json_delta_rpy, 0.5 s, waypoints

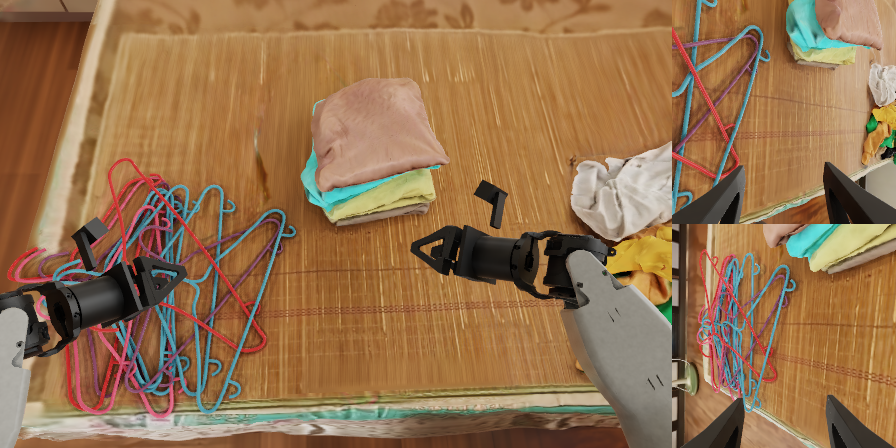R 690 -73 246, 39 66 -64, 4 -71 -70, 50. L 663 309 243, 46 -62 -64, 4 -71 71, 49. Base. Head 0 65. Camera 434 98 914, 42 -5 -91, -5 -100 3

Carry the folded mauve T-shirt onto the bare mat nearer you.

{"right": {"position": {"x": 0.1, "y": 0.0, "z": 0.3}}, "left": {"position": {"x": 0.1, "y": 0.1, "z": -0.1}, "grip": 0.55}, "base": {"forward": 21.5, "left": -12.3, "turn_left": 0.1}}
